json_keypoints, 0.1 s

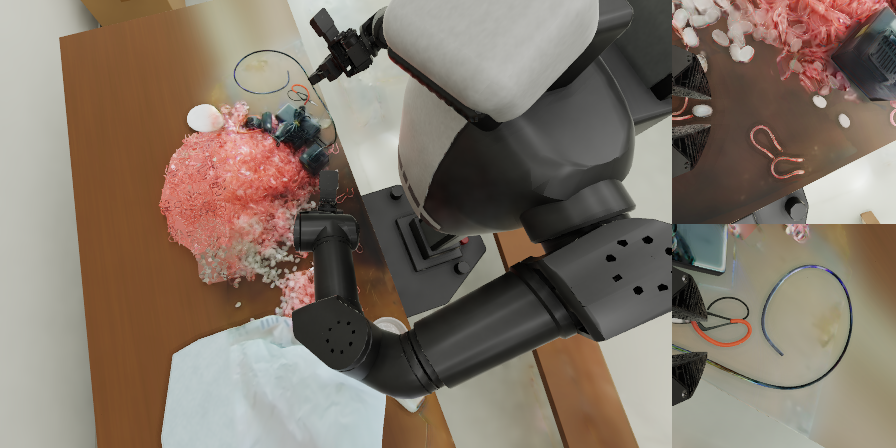R 134 -553 113, 36 -53 -77, -83 -56 0, 25. L 222 -109 31, -16 -39 -91, -93 36 1, 20. Camera 299 184 943, -9 -27 -96, -95 31 0
{"right": {"points": [90.9, -489.1, 204.9, 152.8, -540.4, 113.0, 115.3, -565.7, 113.0]}, "left": {"points": [241.6, -61.7, 140.1, 203.7, -101.5, 31.5, 241.2, -116.1, 31.3]}}

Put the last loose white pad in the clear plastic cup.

{"right": {"points": [90.9, -489.2, 205.0, 153.5, -540.0, 113.2, 115.1, -566.0, 113.1]}, "left": {"points": [242.4, -61.7, 136.2, 204.7, -101.6, 27.6, 242.5, -116.2, 27.4]}}
